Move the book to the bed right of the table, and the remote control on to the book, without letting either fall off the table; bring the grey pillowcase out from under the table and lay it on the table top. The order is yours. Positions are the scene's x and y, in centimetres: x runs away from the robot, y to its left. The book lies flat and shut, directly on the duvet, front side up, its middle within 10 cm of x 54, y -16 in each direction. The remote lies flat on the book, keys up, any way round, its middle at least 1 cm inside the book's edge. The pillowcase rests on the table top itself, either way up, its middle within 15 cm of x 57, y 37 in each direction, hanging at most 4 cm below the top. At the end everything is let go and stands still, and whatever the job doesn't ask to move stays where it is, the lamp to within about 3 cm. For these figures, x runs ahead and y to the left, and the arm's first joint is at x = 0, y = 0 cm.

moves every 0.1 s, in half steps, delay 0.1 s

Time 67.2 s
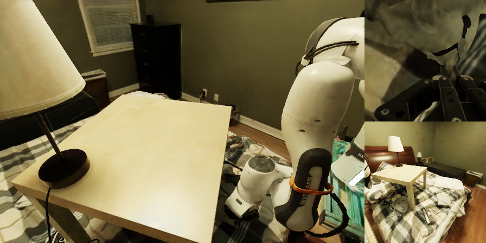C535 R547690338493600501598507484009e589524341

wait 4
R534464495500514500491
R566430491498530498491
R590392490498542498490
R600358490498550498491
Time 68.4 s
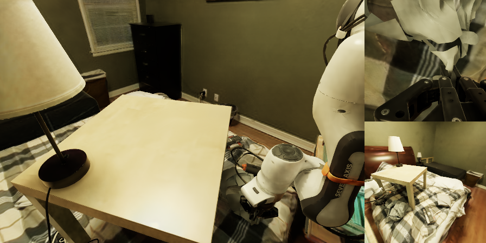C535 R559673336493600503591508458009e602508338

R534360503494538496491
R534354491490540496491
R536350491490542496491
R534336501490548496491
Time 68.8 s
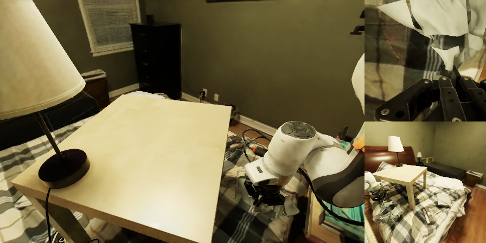C535 R560652339493600506579509440009e623493336

R538324498488554494491e661410737
R544362490486544493491e625432727
R552354490484550491491e627456787
R554342494482556491491e636482802
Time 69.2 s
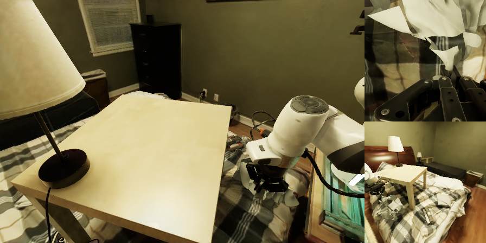C535 R559636340492599509570512429009e637485347

R548324498482560493491e649506790
R534352497482548495491e625518729
R522342501482544499490
R522344505486544497491
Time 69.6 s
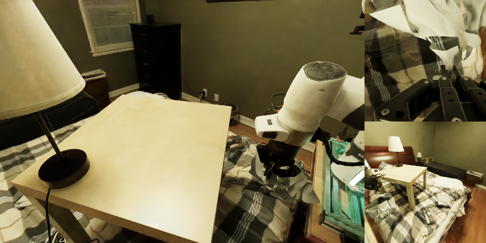C535 R563618341496600506550507414009e652482376

R520338507492548496491
R514332509494550496491
R500338512494552496491e571520537
R489346514492554494491e548510510
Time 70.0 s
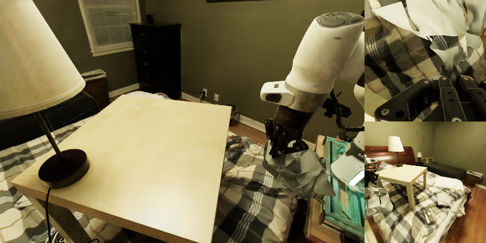C535 R563596342495600504528505404009e665486391

R463366521492554492491
R439382526492552490491
R425412525494546490491
R417438523496540488491
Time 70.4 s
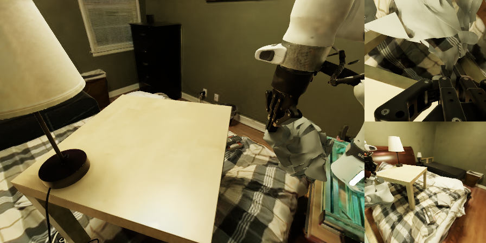C535 R555574347494600501498501400009e668486389

R419460519498534488491
R417476517498526488491
R413482515500520490491
R414486511500516494491
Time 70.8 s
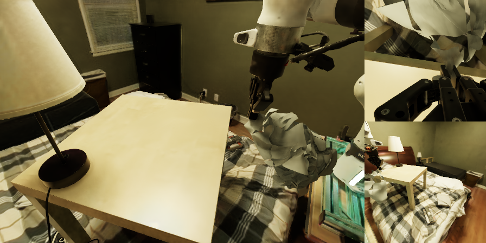C535 R542570352495600501482500402009e660483381

R408492510500510496491
R404498508498506498491
R402502510498502500491
R399506512500502502491
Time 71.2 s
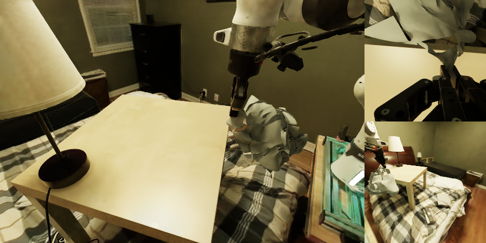C535 R530570355495600502476501403009e650482371

R395508512500500502491
R398508510500500504491
R395508512500500504491
R393508514502500504491
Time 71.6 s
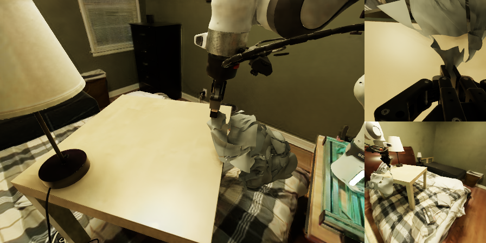C535 R516573358492600503473501404009e639483360

R393508516502500504491
R391508520502500506491e407542434
R389510518502500506491e404546446
R393512516500500506491
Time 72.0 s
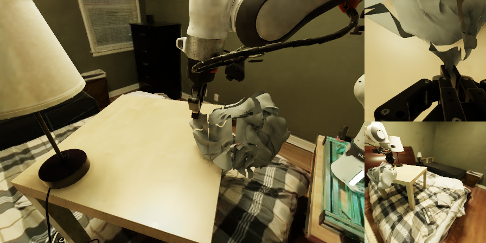C535 R503575362489599505470502405009e628487350

R393512514500500506491
R389510512498500506491
R392510508498498506491
R388510508498498506491
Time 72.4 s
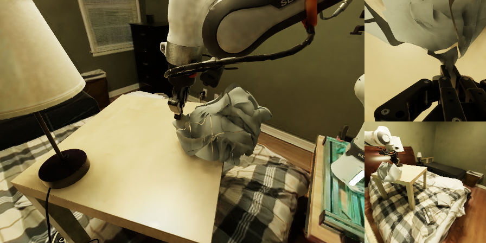C535 R491578366487599507467502406009e618493346

R390510506500498506491
R396508504500498506491
R422504495
R432502491
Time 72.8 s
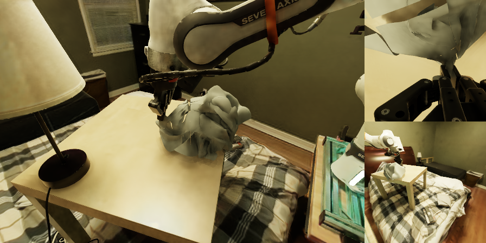C535 R476581370483598509464502407009e606502344

R444500490496496500491
R448500488494496500491
R454500488494496500491
R461500484494496500491
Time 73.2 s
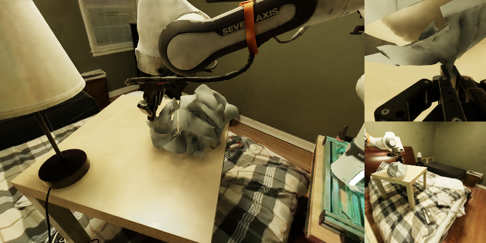C535 R470582372481598510463503407009e601507344

R469500483494494498491
R473500479494494498491
R475500479494494498491
R475500479492496498491
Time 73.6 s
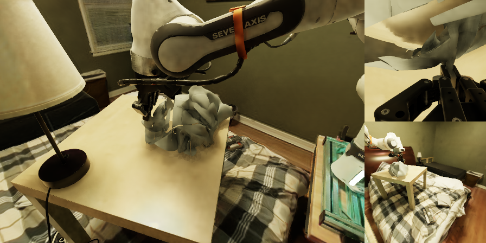C535 R465583373480597511462503407009e597511345

R477500479492496498491
R483500477492496498491
R489500476494496498491
R493500474494494498491
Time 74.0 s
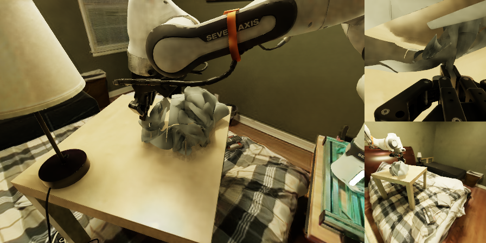C535 R463583374480597511462502407009e595513346

R495500474492496496491
R497498474492496496491
R497498474492496496491
R499500476494494498491
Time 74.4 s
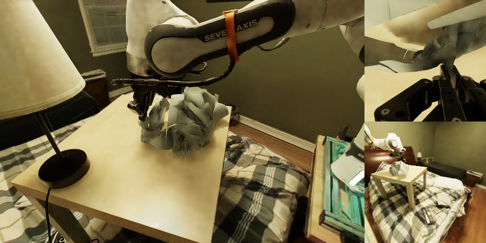C535 R463583373480597510462502407009e595513346

R499500480496494498491
R502500488
R502500494
hold
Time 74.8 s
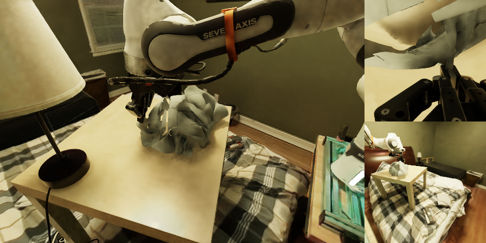C535 R462583370481598508464500407009e594514346

hold
R504500502
R504500502
R504500502
R504500502
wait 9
R502500502500500500530
